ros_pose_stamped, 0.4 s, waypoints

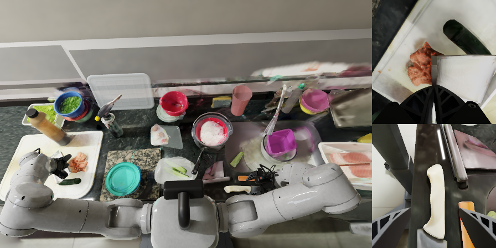R 171 -340 75, 2 58 -82, 100 -2 1, 63. L 290 623 124, 33 9 -94, -67 72 -17, 6. Camera -86 -5 1136, 52 -1 -85, -2 -100 0
right_pose: {position: {x: 0.1710, y: -0.3398, z: 0.0751}, orientation: {x: -0.680, y: -0.668, z: -0.218, w: 0.210}}
right_gripper: {position: 0.0632}
left_pose: {position: {x: 0.2903, y: 0.6231, z: 0.1241}, orientation: {x: -0.374, y: 0.911, z: -0.021, w: 0.173}}
left_gripper: {position: 0.0057}

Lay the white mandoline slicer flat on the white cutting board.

right_pose: {position: {x: 0.1709, y: -0.3397, z: 0.0751}, orientation: {x: -0.680, y: -0.668, z: -0.218, w: 0.210}}
right_gripper: {position: 0.0642}
left_pose: {position: {x: 0.3079, y: 0.7347, z: 0.0776}, orientation: {x: -0.402, y: 0.888, z: 0.076, w: 0.211}}
left_gripper: {position: 0.0000}
